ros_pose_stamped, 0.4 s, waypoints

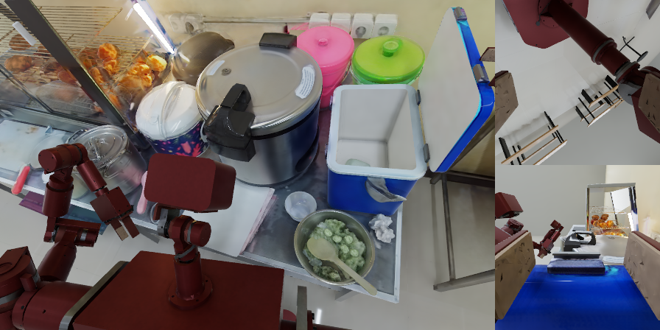R 632 -466 518, 9 100 3, 100 -9 -3, 56. L 389 345 128, -61 -47 -64, 1 -81 59, 74. Base. Head -10 66. Camera 228 -160 841, 50 20 -84, 15 -98 -15
right_pose: {position: {x: 0.6316, y: -0.4662, z: 0.5182}, orientation: {x: -0.520, y: -0.462, z: -0.523, w: 0.493}}
right_gripper: {position: 0.0559}
left_pose: {position: {x: 0.3893, y: 0.3452, z: 0.1277}, orientation: {x: 0.900, y: -0.096, z: -0.305, w: 0.295}}
left_gripper: {position: 0.0739}
base: {forward: 0.0000, left: 0.0000, turn_left: 0.000}
head: {pan: -0.174, tilt: 1.149}

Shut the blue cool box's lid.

right_pose: {position: {x: 0.6320, y: -0.4641, z: 0.5153}, orientation: {x: -0.517, y: -0.462, z: -0.525, w: 0.494}}
right_gripper: {position: 0.0498}
left_pose: {position: {x: 0.3893, y: 0.3452, z: 0.1277}, orientation: {x: 0.901, y: -0.096, z: -0.305, w: 0.295}}
